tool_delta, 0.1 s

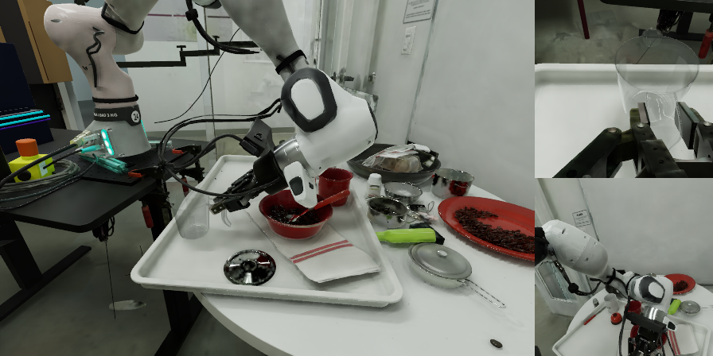R -103 277 486, -83 56 9, 10 -1 100, 26. Camera 362, 0 41 91, 100 0 0

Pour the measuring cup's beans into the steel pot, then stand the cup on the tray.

R498500494499500501474
